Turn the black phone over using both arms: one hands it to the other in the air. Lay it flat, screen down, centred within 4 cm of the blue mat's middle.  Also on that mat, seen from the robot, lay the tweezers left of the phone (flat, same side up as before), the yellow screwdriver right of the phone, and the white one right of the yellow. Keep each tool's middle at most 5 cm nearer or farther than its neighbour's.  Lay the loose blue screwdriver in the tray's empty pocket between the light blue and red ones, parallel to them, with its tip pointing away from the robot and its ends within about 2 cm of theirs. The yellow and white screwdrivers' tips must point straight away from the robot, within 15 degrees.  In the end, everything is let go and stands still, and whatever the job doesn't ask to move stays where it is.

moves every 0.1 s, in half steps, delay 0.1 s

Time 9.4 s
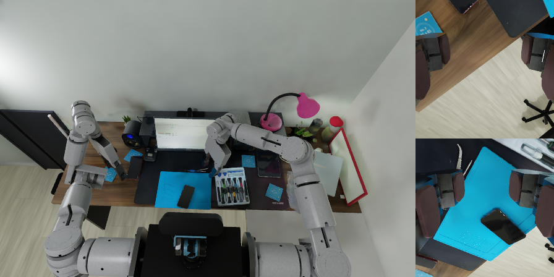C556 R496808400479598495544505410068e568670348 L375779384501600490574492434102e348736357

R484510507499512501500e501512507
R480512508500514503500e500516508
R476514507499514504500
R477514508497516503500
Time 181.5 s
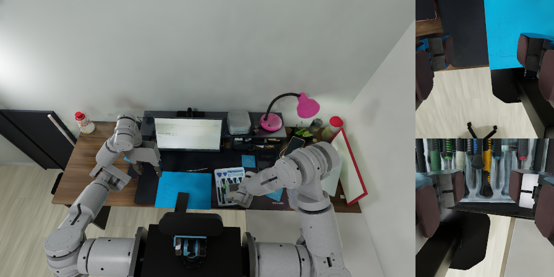C556 R536823363497599517600502506068e550640314 L419782384500600501599500484093e375737364

L500500500500500500507
hold
hold
L500500500500500500505
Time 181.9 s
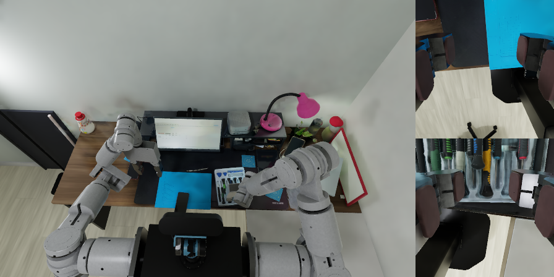C556 R536823363497599517600502506068e550640314 L419782384500600501599500484095e375737364

hold
hold
L500500500500500500505
hold
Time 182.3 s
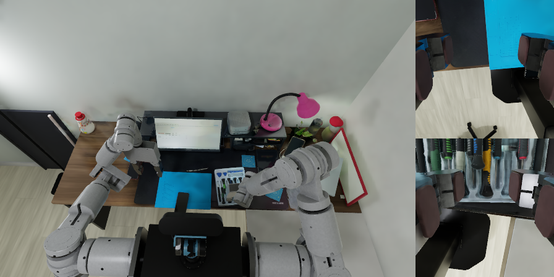C556 R536823363497599517600502506068e550640314 L419782384500600501599500484095e375737364

hold
hold
hold
hold
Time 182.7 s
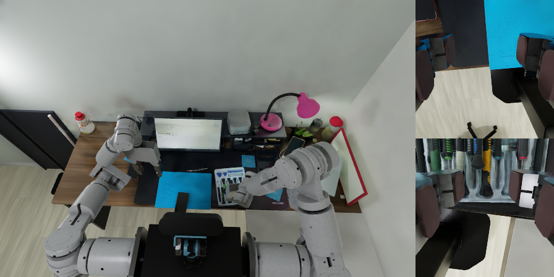C556 R536823363497599517600502506068e550640314 L419782384500600501599500484095e375737364

hold
hold
L500500500500500500505
hold
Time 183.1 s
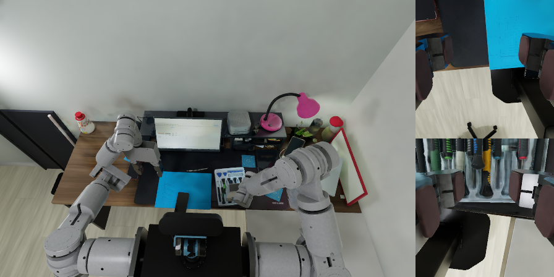C556 R536823363497599517600502506068e550640314 L419782384500600501599500484097e375737364

hold
L500500500500500500506
hold
hold
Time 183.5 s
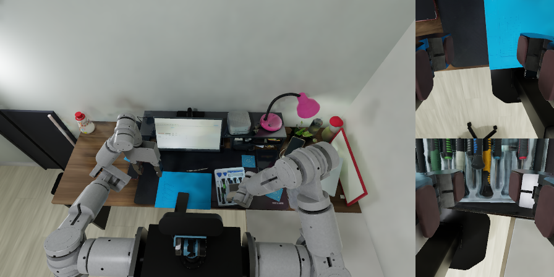C556 R536823363497599517600502506068e550640314 L419782384500600501599500484093e375737364

L500500500499500501507
R500502500500498500460
R501502499500498500460
R500502497 L500500500500500500505
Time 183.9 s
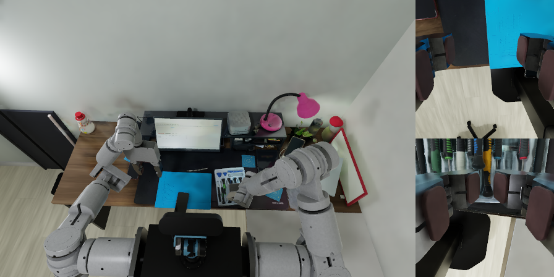C556 R536824363497599517600502506026e550640314 L419783384500600500599500484095e375737364

R500502497
R501502499
R501502499
R501504499
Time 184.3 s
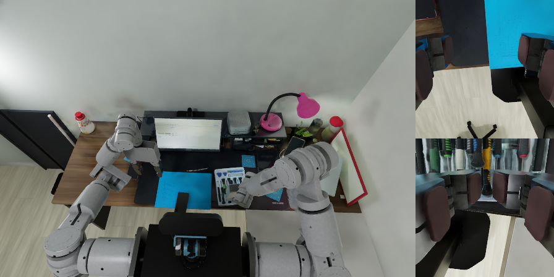C556 R536824363497599517600502506027e550640314 L419782384500600500599500484094e375737364

R501504499
R501504499
R500504500
R500504500
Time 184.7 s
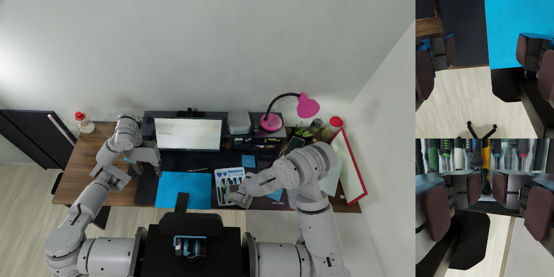C556 R537825363497599517600502506027e549641314 L419782384500600500599500484094e375737364

R500506500
R500506500
L500500500500500500506
R500502500
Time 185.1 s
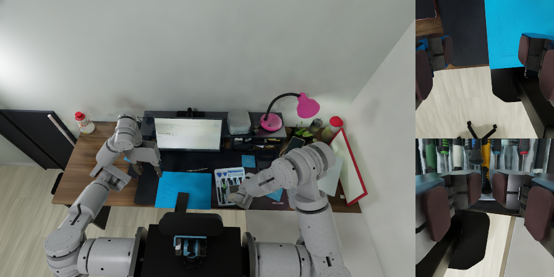C556 R537826362497599516600502506026e548642314 L419782384500600500599500484097e375737364

R500504500
R500504500 L500500500500500500506
hold
R499502499
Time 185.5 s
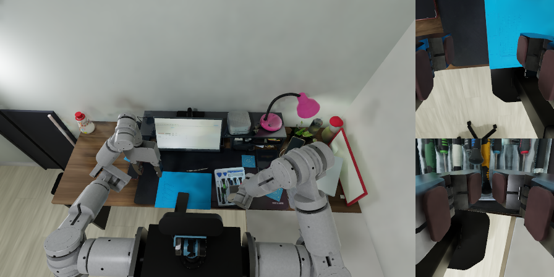C556 R537826362497599516600502506026e548642315 L419782384500600500599500484093e375737364

R497502500 L500500500500500500506
R496502499
R494502500
R497502500 L500500500500500500505
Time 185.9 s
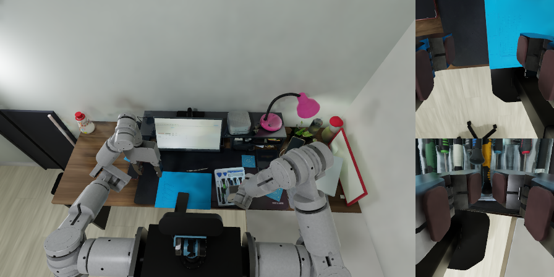C556 R536826362497599516600502506026e547642315 L419782384500600500599500484095e375737364

R500504500
hold
R499504499
hold
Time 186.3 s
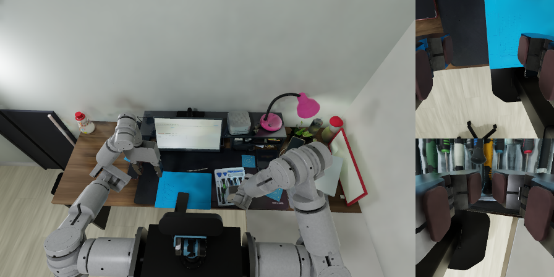C556 R536827362497599516600502507026e547643315 L419782384500600500599500484094e375737364

R500502500
R500502500
R500504500
R500504500 L500500500500500500505
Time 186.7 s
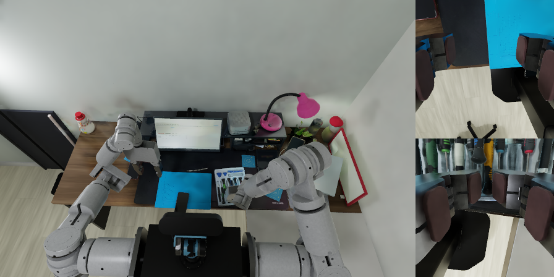C556 R536827362497599516600502507026e546643315 L419782384500600500599500484094e375737364

hold
R500502500
R500504500 L500500500500500500505
R500504500
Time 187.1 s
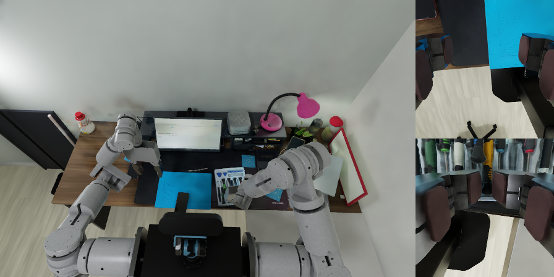C556 R536828362497599516600502506026e546643315 L419782384500600500599500484097e375737364

hold
R500504500 L500500500500500500507
hold
hold
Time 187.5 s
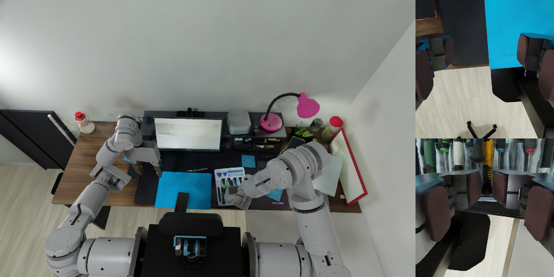C556 R536828362497599516600502506026e546644315 L419782384500600500599500484094e375737364

R500502500 L500500500500500500506
R500504500
hold
R500504500
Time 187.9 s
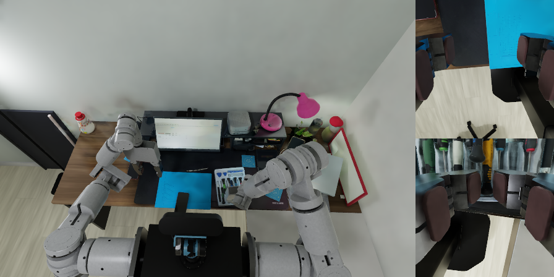C556 R536829362497599516600502506027e545644316 L419782384500600500599500484096e375737364

hold
hold
R500504500
hold
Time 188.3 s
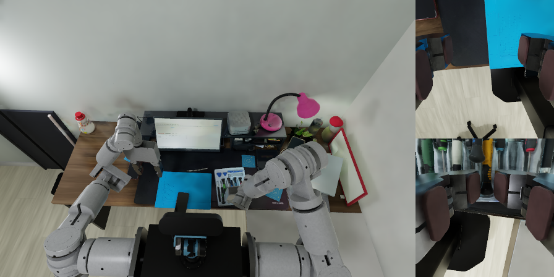C556 R536829362497599516600502506027e545644316 L419782384500600500599500484095e375737364

R500500500
R500500500
R504504510
R501500501 L500500500500500500505
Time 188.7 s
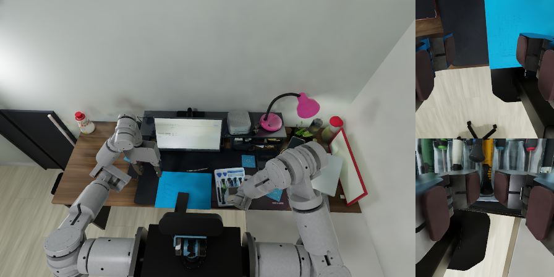C556 R536829362497599516600502506027e545644316 L419782384500600500599500484095e375737364

R500498497
hold
L500500500500500500506
hold
